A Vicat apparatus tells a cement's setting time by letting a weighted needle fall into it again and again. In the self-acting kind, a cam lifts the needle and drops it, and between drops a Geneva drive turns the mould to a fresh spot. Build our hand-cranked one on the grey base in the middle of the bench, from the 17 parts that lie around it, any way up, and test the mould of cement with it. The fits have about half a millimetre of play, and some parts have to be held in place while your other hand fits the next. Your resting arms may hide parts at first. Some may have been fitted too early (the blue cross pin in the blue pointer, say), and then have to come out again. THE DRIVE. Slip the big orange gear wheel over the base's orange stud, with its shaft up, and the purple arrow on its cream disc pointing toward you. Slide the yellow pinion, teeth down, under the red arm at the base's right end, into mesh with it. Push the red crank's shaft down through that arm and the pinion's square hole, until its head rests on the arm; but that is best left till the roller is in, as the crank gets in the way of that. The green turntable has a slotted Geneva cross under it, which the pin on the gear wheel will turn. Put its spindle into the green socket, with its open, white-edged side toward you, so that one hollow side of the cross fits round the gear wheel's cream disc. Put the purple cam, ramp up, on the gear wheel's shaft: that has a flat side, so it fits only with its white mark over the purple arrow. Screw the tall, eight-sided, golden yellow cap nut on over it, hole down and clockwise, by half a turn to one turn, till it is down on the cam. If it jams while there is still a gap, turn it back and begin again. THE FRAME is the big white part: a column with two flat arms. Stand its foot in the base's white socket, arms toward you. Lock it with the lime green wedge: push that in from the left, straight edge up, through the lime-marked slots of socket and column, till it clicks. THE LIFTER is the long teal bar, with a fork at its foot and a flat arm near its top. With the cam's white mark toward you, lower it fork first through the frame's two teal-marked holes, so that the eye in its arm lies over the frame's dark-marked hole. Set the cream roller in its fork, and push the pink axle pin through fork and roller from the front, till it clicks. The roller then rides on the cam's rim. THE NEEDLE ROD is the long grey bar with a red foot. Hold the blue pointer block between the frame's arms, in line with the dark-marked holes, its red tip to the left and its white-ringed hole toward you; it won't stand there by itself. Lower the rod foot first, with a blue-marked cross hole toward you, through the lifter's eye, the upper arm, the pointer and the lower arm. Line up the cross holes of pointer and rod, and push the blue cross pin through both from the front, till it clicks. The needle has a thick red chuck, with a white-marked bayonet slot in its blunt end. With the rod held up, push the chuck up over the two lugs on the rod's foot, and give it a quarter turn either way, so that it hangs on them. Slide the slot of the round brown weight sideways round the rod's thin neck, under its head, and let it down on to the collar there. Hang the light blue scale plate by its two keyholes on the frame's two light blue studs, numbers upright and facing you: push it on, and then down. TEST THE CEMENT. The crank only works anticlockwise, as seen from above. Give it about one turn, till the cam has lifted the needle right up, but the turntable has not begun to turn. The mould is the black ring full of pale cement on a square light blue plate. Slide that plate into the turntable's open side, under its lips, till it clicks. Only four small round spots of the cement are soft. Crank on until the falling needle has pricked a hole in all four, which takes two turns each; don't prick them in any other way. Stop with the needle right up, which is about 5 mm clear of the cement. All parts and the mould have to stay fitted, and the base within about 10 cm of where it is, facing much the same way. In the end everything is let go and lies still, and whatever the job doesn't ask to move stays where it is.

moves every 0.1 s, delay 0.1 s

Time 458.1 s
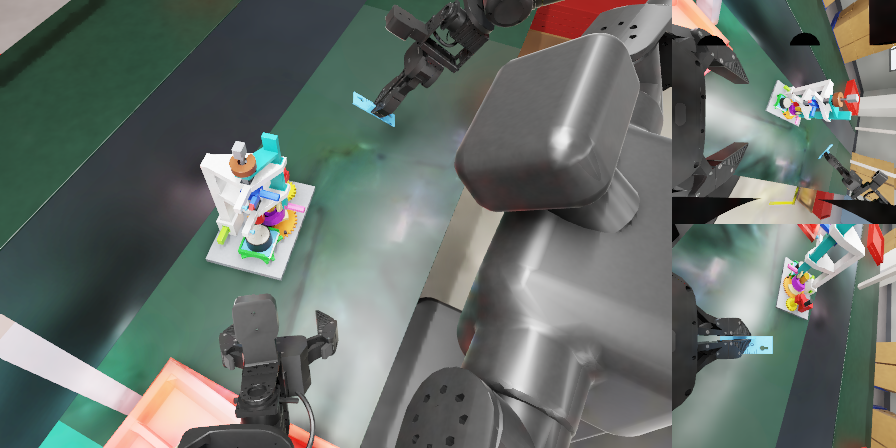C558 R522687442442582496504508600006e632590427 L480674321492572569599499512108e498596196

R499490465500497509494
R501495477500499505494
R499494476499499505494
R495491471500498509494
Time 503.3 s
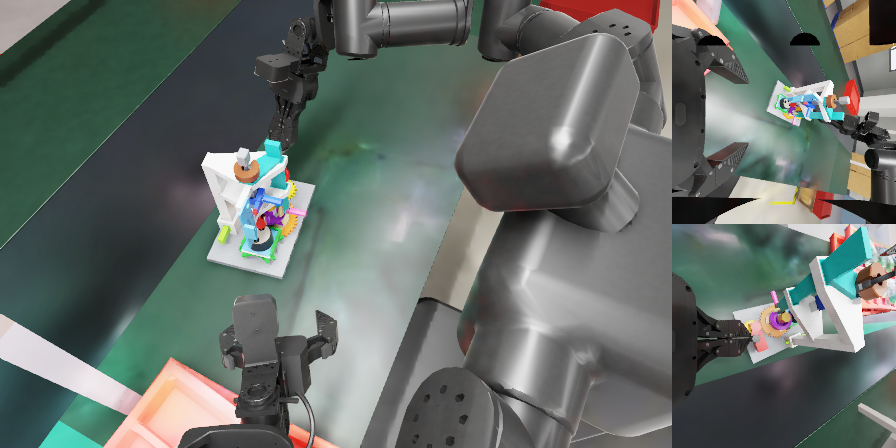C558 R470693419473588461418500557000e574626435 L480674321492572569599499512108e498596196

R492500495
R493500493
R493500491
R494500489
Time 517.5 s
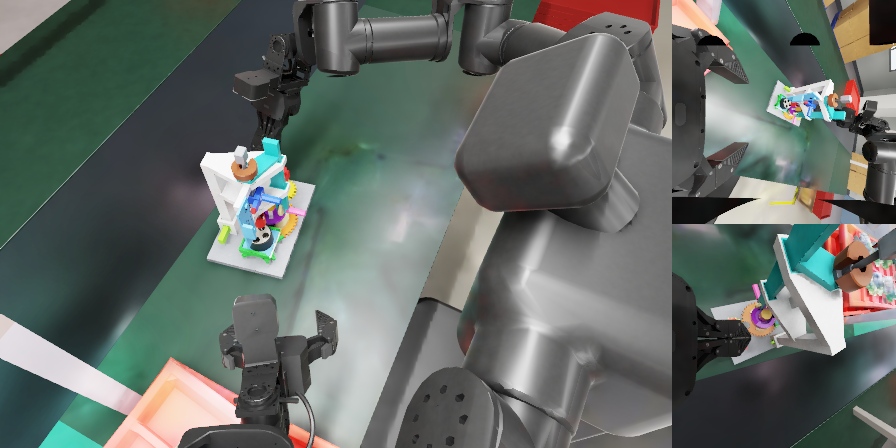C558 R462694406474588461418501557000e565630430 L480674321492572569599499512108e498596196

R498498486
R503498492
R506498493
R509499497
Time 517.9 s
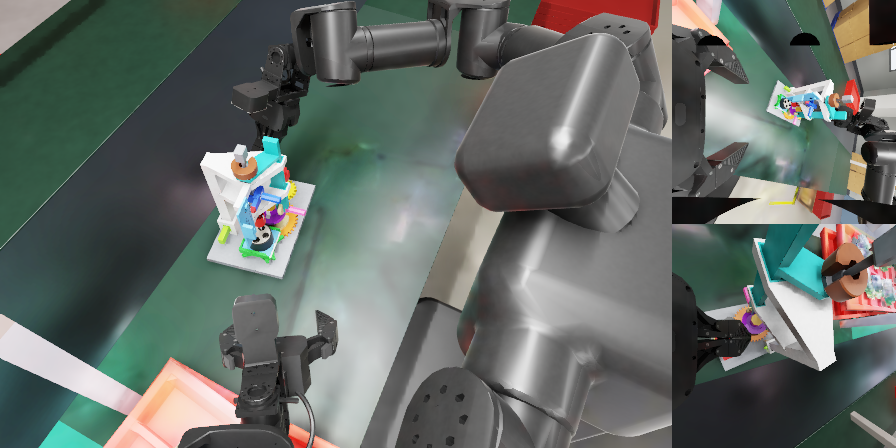C558 R463694399475588460417501555000e566631430 L480674321492572569599499512108e498596196

R508497506
R508496509501502501500
R509497511501503501500
R512498513502503501500
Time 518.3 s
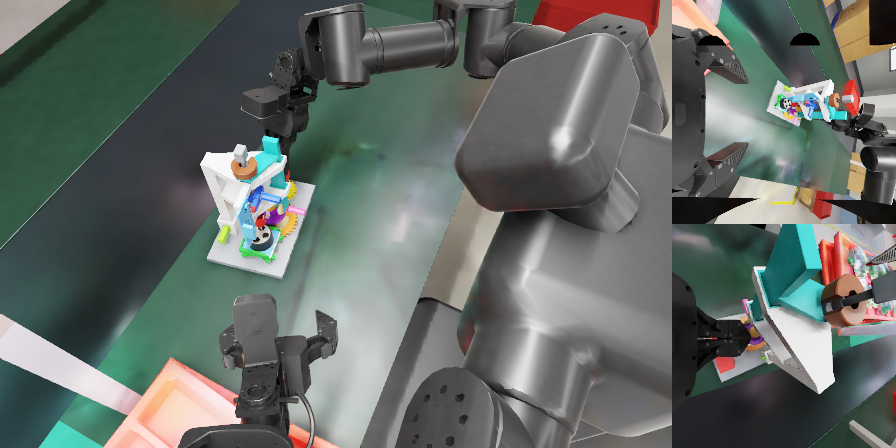C558 R468694397475588459416502555000e570632431 L480674321492572569599499512108e498596196

R515498513502502501500
R517497512502502501500
R519497510502502502500
R515496512502502502500
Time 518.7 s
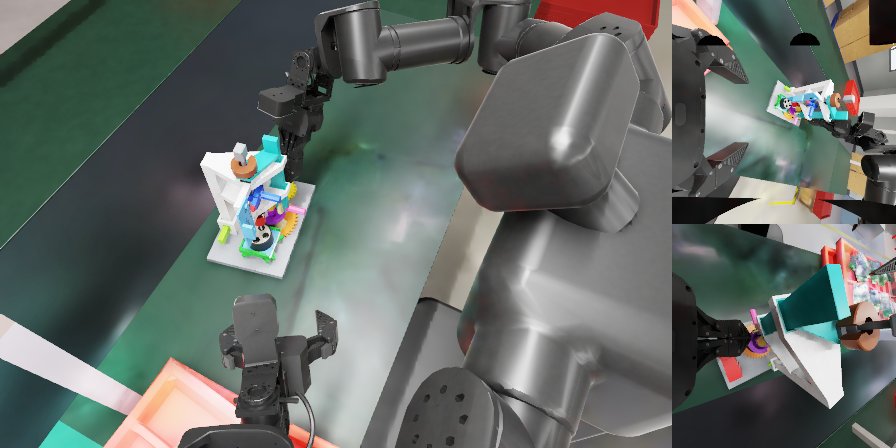C558 R475694398475588459416502555000e575631433 L480674321492572569599499512108e498596196

R511497516502502501500
R504497520502503501500
R501497521502503501500
R498496523503502501500
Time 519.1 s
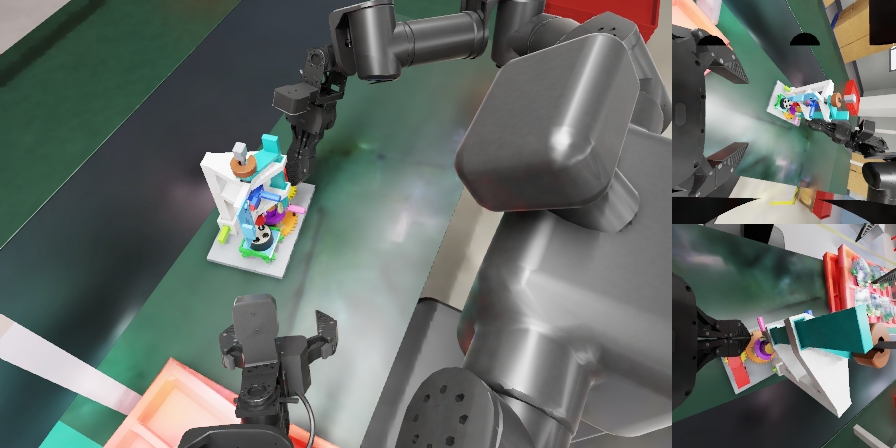C558 R480694399476588458417503555000e581630434 L480674321492572569599499512108e498596196

R495496525503502502500
R492496526503503502500
R491496526503503502500
R490495529503502502500
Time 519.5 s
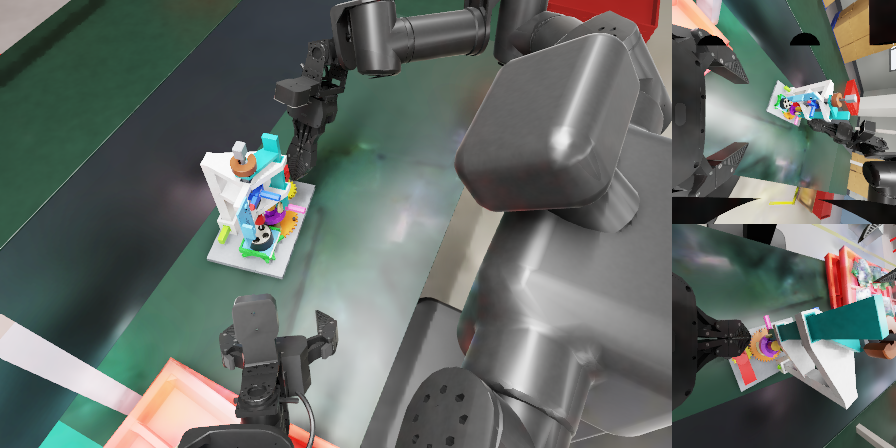C558 R480694404476588458417504555000e582629435 L480674321492572569599499512108e498596196

R490495531503502502500
R489495533503503503500
R490495529502502503500
R492495526503502502500
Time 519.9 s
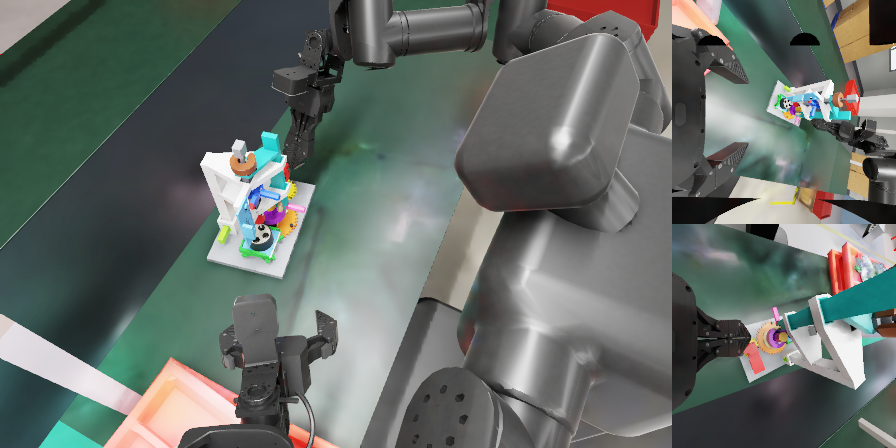C558 R479694412476587458417504555000e581628435 L480674321492572569599499512108e498596196

R489495522503502502500
R486495517503502503500
R486495515503502503500
R489495513502502502500
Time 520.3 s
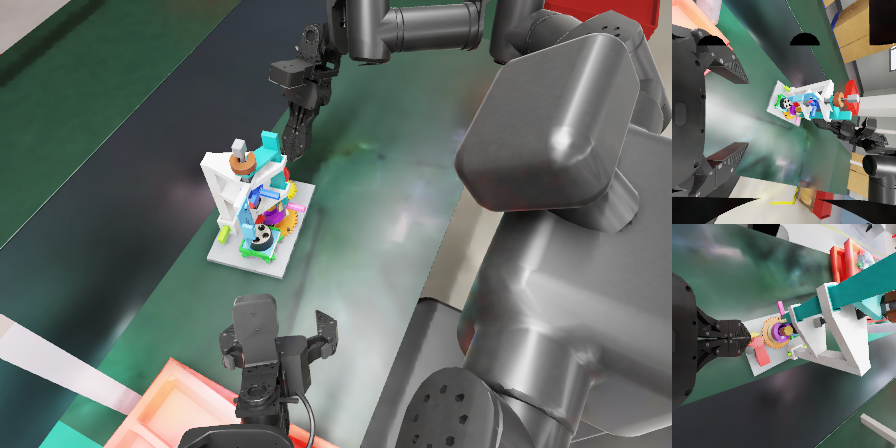C558 R477694416476588459417503556000e579628435 L480674321492572569599499512108e498596196

R488494509
R486493508502501503500
R485493507502500503500
R486493507502500503500
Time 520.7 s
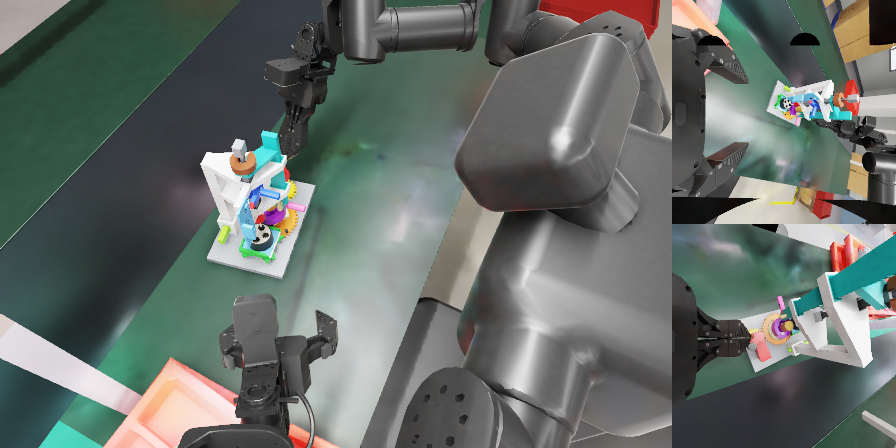C558 R475695417476588459417503556000e577628435 L480674321492572569599499512108e498596196

R489494507502501503500
R492494507502501502500
R493494507502501502500
R493493507502501502500
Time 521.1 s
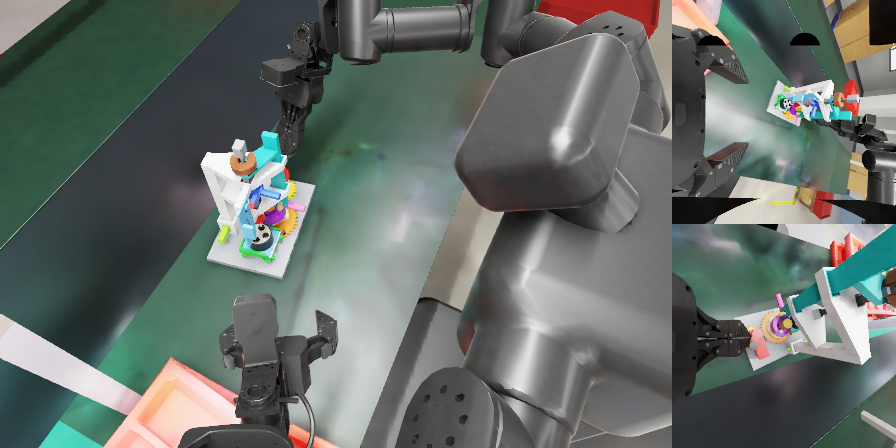C558 R474695417476588459417503556000e576628434 L480674321492572569599499512108e498596196

R494493507502501503500
R494494507502501503500
R496495505
R498497504
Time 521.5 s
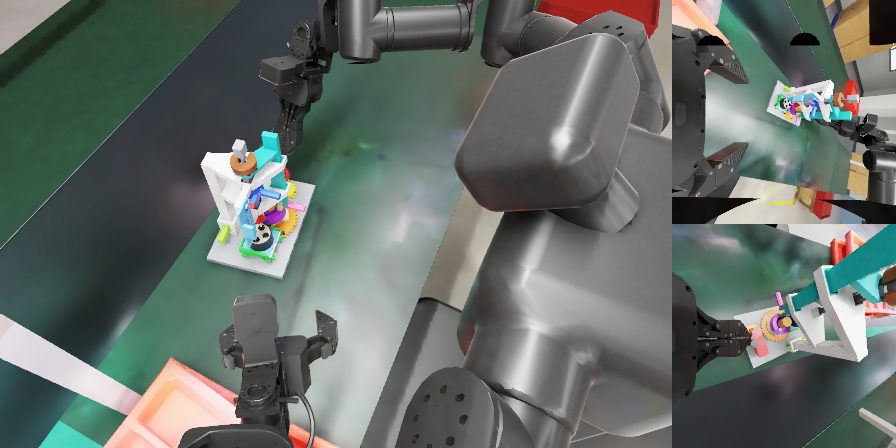C558 R473694418474588460417501556000e576628434 L480674321492572569599499512108e498596196

R498498503
R499498502
hold
hold
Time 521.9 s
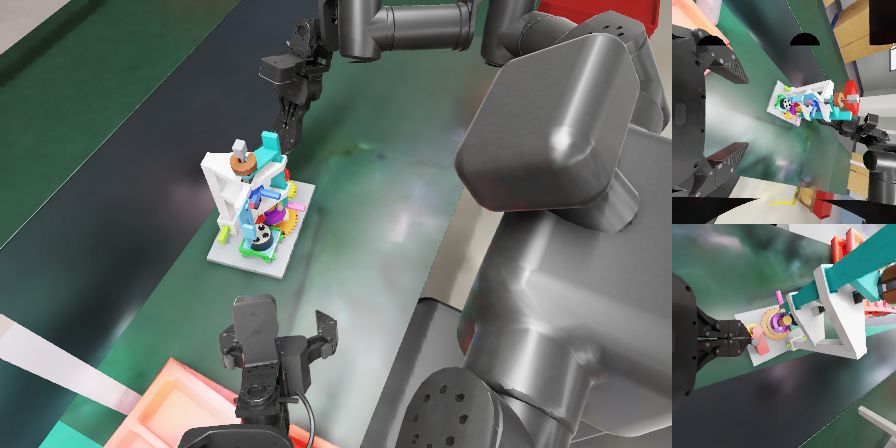C558 R472693419473588461418500557000e576628434 L480674321492572569599499512108e498596196

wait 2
R502494501
R504488503
R506476506
R506468507
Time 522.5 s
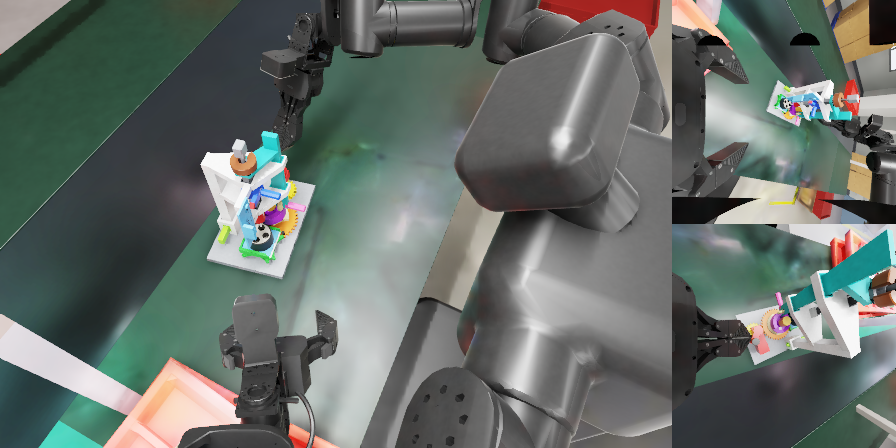C558 R473689419473588461418500557000e577626435 L480674321492572569599499512108e498596196

R508462514
R512462518
R509477514
R503493504
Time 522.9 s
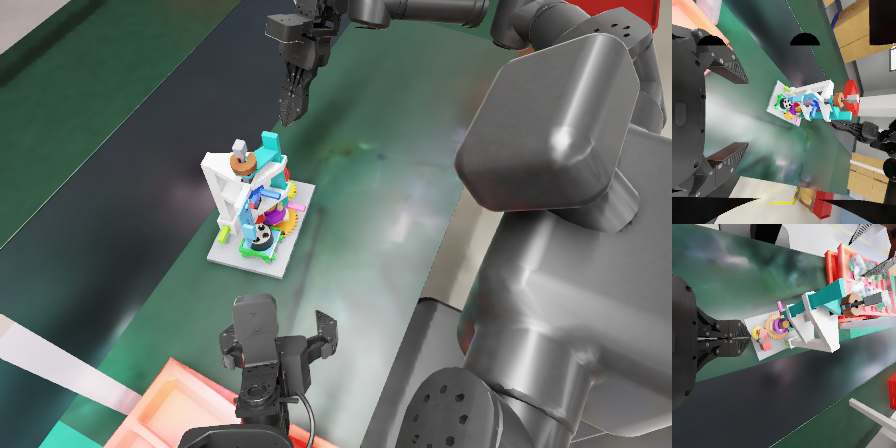C558 R477674426473588462418499557000e580621438 L480674321492572569599499512108e498596196

R502502498
R502502498
R502502498
R502502499
R501502499
R501502499
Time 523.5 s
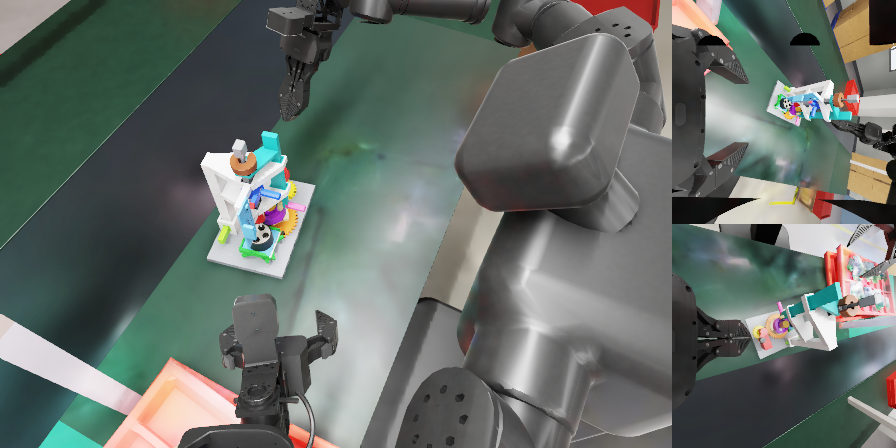C558 R477674425473588461418500557000e580620438 L480674321492572569599499512108e498596196

hold
hold
hold
hold
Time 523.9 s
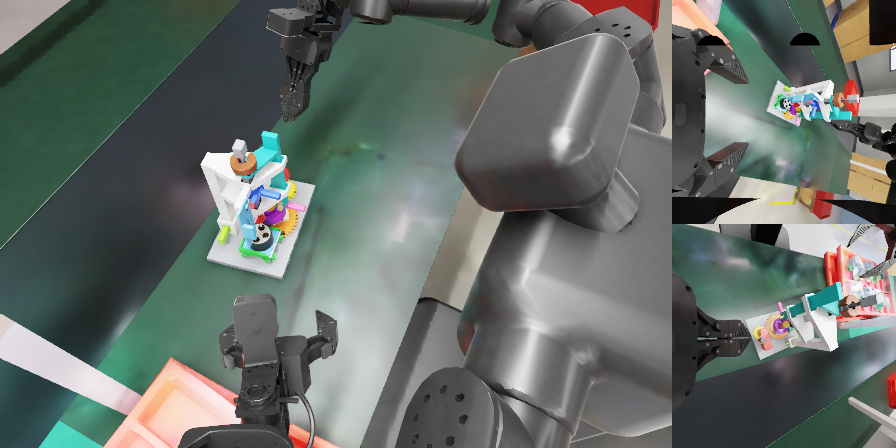C558 R477675425473588461418500557000e580620438 L480674321492572569599499512108e498596196

hold
hold
hold
hold
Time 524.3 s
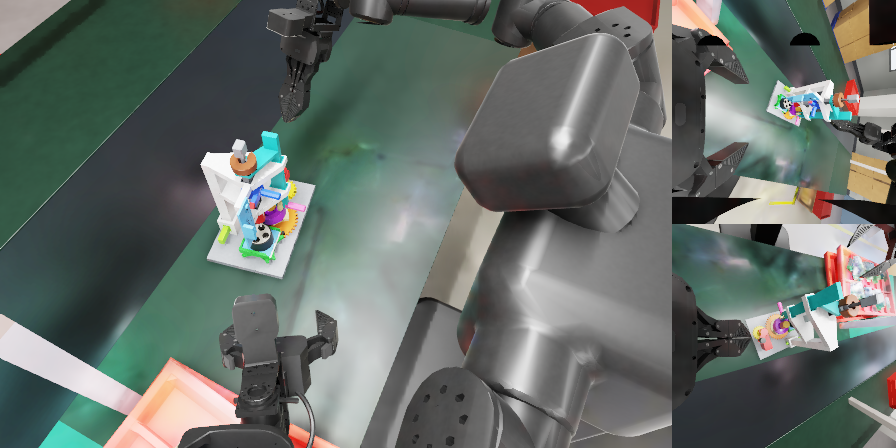C558 R477675425473588461418500557000e580620438 L480674321492572569599499512108e498596196

hold
hold
hold
hold
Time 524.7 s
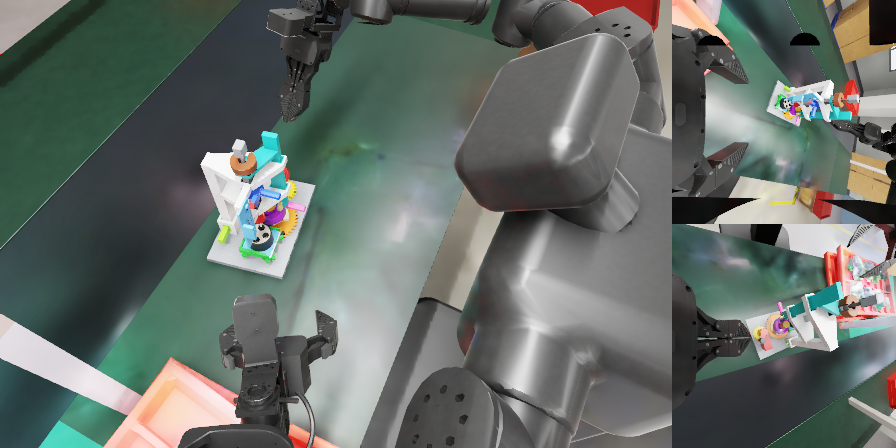C558 R477675425473588461418500557000e580620438 L480674321492572569599499512108e498596196

hold
hold
hold
hold
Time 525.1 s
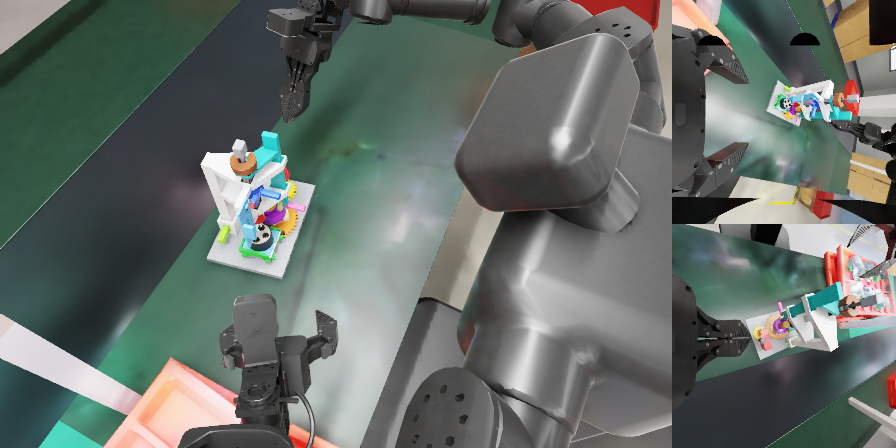C558 R477675425473588461418500557000e580620438 L480674321492572569599499512108e498596196

done
